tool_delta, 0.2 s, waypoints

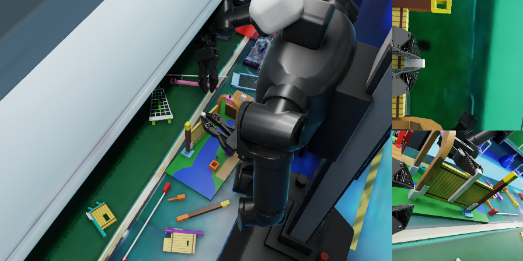R 49 1154 972, 4 50 -86, -78 56 29, 22. L 31 1114 814, -75 -22 62, 64 0 77, 13. Camera 1265, 0 83 56, 100 0 0

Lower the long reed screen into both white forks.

R500500500500500500499 L491501499500500500487
